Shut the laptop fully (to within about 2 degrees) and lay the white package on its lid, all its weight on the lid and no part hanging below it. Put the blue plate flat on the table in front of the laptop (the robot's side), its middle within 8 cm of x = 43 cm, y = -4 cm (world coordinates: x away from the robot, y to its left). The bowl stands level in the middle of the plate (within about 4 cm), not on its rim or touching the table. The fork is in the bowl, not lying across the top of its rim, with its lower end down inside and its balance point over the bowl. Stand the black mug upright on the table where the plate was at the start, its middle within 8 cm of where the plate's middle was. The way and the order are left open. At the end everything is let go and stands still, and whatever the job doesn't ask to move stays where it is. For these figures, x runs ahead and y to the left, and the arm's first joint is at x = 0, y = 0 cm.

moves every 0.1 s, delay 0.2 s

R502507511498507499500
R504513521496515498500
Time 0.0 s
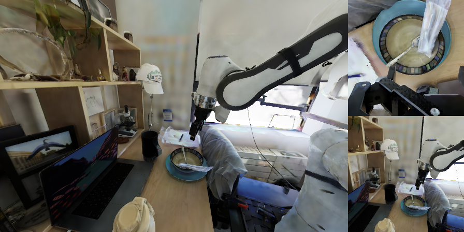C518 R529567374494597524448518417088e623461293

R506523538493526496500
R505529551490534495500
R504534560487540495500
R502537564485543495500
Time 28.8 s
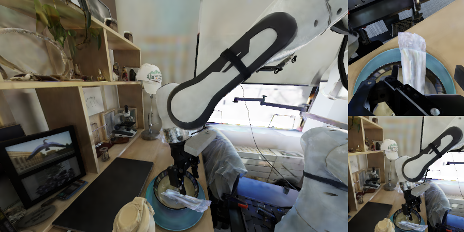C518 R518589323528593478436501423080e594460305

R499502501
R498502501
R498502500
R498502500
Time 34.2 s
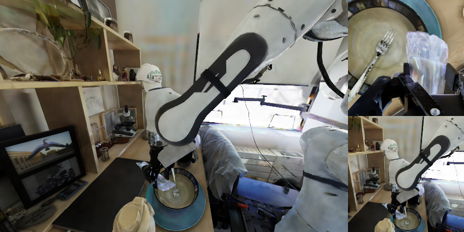C518 R484598334503600494427498432052e577466310

R396533531505512500490
R400536531505512500490
R426547525504509498490
R450558519503506497490
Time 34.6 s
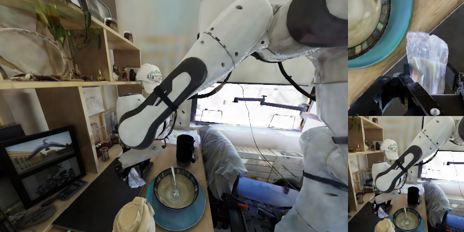C518 R455604342497600497420496440052e557478316

R473555513502504496490
R485547510502503496490
R489529508503502498490
R490515507503502499490
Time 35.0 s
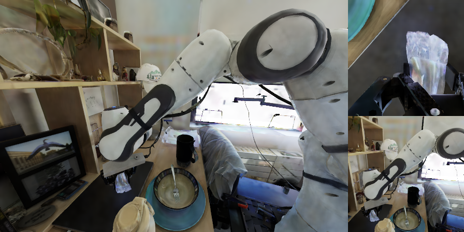C518 R445618345499600497418498443052e545489319

R491508506503502500536
R493505506503502500536
R494506506502502499536
R495507505502502499527
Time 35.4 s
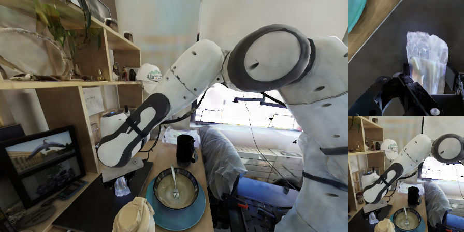C518 R444620345499600498418498443060e542493320

R496507504502502499518
R498506503501501499508
R499504501
hold
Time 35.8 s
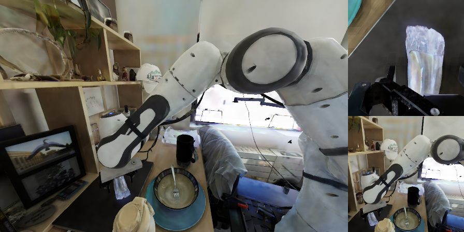C518 R443622346500600500417500444088e541494320

hold
R501498499
R502498499
R502499499
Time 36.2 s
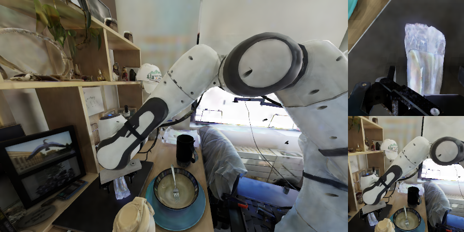C518 R442622347500600500417500444088e541495320

R503499499
R503499499
R503499499
R502499499
R502499499
R502499499
R501498499
R501498499
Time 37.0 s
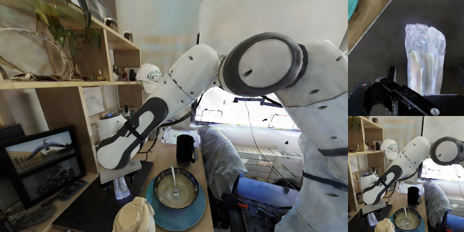C518 R443622346500600500417500444088e541495320

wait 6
R501489500
R501478500
R501460500
R501446500
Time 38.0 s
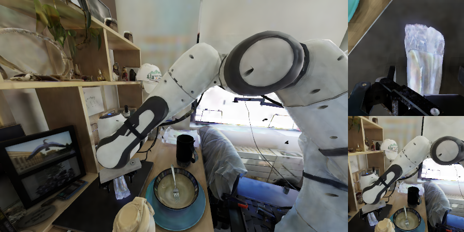C518 R442620346500600500417500444088e542493320

R502440500
R502439499
R502460499
R502480499
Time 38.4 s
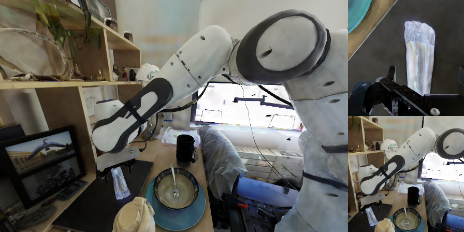C518 R442603347501600501417501445088e546487319

R501497499
R501506499
R500507499
R500507499
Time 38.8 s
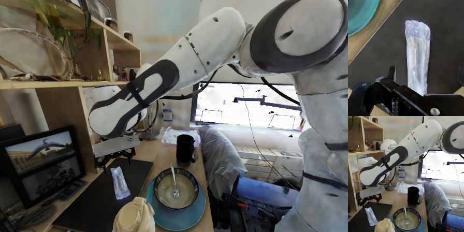C518 R443597346500600501417501445088e549484318

R498506500
R497504500
R497503500
R496502500
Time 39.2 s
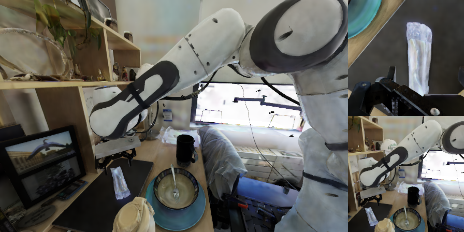C518 R444598346501600500417501445088e549484318

R496501500
R495500500
R495500500
R496500500
R497500500
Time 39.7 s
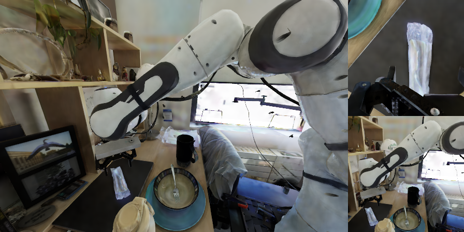C518 R444598346501600500417501444088e549484318

R498500500
hold
hold
hold
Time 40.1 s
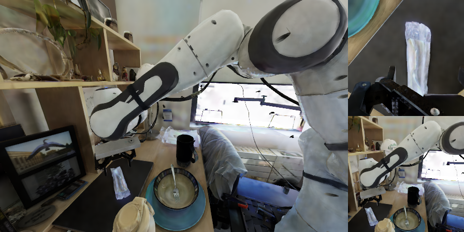C518 R443598346500600500417500444088e549484318

hold
hold
hold
hold
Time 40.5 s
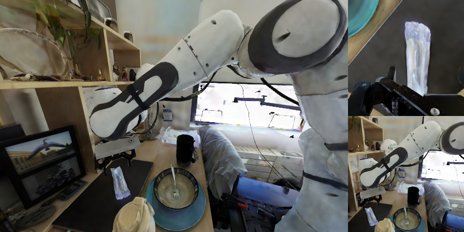C518 R443598346500600500417500444088e549484318

hold
hold
hold
hold
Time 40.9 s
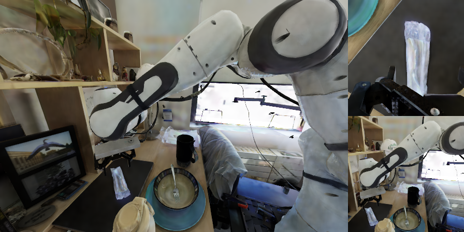C518 R443598346500600500417500444088e549484318

hold
hold
hold
hold
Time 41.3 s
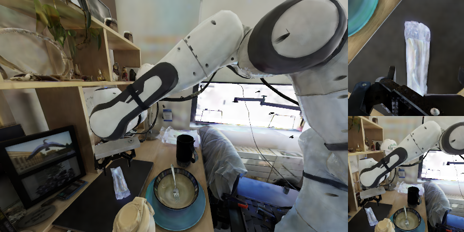C518 R443598346500600500417500444088e549484318

done
